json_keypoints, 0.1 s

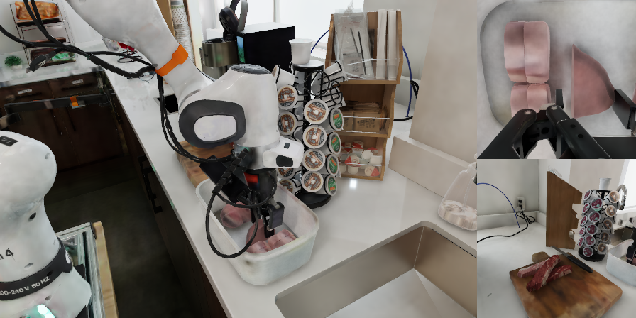R 441 -78 34, 0 -3 -100, -3 100 -3, 54. Camera 199 -550 512, 34 80 -50, 90 -43 -8
{"arm": {"points": [441.5, -75.1, 153.7, 442.7, -115.4, 34.7, 440.1, -41.2, 32.7]}}

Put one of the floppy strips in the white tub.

{"arm": {"points": [439.3, -68.8, 225.3, 435.6, -106.4, 105.5, 443.3, -32.3, 105.2]}}
